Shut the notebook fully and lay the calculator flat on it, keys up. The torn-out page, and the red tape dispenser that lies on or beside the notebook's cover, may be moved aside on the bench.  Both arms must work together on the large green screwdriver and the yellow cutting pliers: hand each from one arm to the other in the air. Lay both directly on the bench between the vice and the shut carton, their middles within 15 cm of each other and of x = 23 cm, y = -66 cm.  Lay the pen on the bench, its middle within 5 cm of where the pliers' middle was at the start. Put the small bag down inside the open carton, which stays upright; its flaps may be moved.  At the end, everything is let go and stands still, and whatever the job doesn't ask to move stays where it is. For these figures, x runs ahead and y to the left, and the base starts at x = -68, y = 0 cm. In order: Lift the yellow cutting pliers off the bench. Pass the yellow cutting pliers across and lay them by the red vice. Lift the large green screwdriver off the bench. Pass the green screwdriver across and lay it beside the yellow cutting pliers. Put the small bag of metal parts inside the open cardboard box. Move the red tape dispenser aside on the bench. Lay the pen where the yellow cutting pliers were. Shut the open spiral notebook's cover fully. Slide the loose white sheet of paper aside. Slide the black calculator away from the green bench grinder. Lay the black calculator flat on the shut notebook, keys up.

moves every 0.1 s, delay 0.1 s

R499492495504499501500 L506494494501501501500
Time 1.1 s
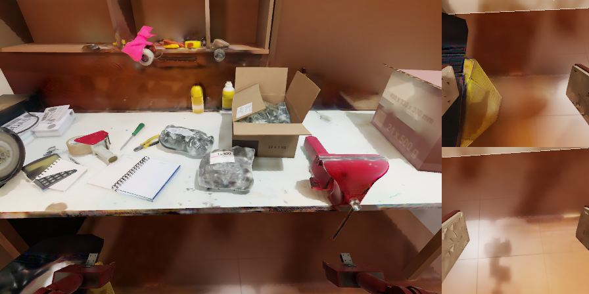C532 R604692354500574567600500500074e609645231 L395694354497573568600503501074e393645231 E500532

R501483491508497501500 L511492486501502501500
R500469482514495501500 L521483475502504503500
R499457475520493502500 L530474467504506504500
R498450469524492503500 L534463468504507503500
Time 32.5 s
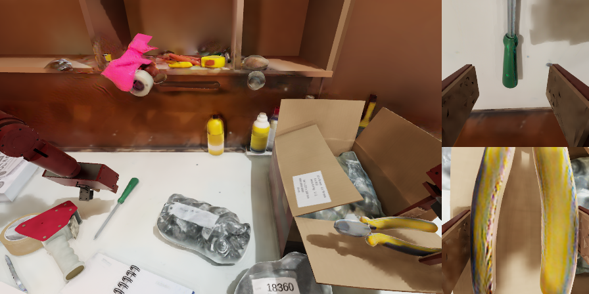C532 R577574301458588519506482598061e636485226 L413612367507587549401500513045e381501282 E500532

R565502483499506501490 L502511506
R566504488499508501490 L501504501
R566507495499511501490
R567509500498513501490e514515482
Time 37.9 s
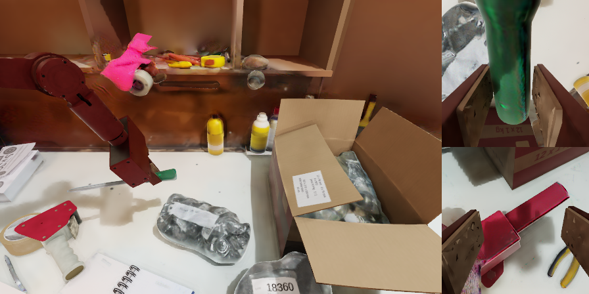C532 R626578300450578539551490585053e656504203 L461584349527593526477480595025e387505286 E500532

R432487500505488501500 L541469466500528508490
R432489504504489501500e485479518 L537472469500526507490
R432491508503491501500e480474527 L528479477500520505490
R432492511502493500500 L520485484500514504490
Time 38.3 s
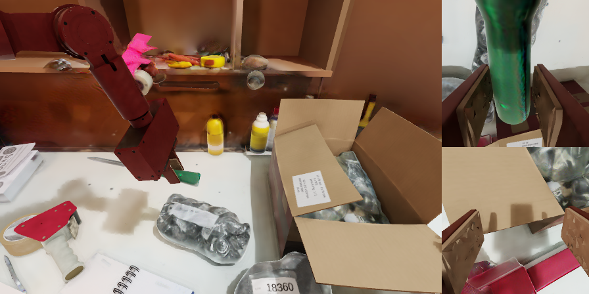C532 R596573302443574536537484591053e650497209 L477572337525595516516479597025e398503285 E500532

R432493514501495500500 L509492492500507502490
R433494517501496500500 L502498497
R434495518501496500500 L500500500
R434495519501497500500
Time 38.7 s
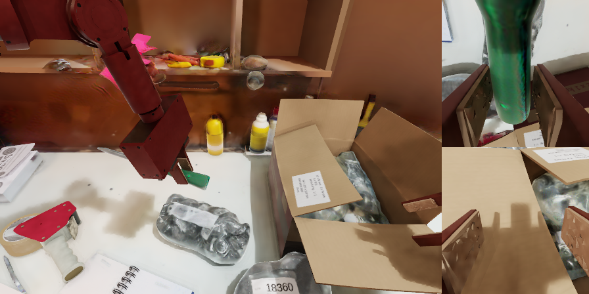C532 R568570308440573533531483593053e637487224 L479570335524596515523480595025e402502285 E500532

R433495519501497500500
R433495519501497500500
R433495519500497500500e445486534
R433495519500497500500e443490531
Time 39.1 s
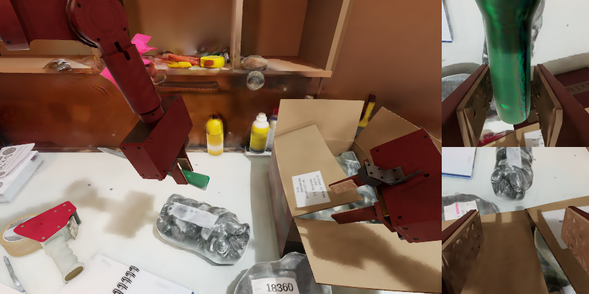C532 R540567317439572532528482594053e618480240 L479570335524596515523480595025e402502285 E500532

R433495520501497500500
R434495519501497500500
R439496517
R443497516501498500500
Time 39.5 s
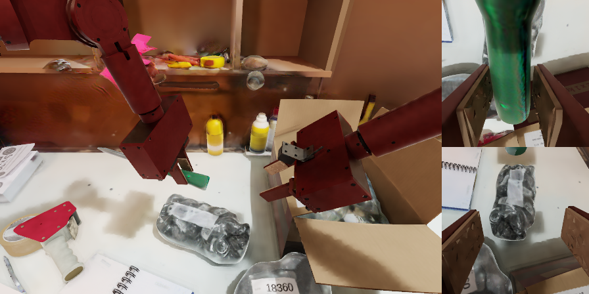C532 R515564325438572531525481595053e599479250 L479570335524596515523480595025e402502285 E500532

R457498512501497499500
R470499508
R486500503
R497500500
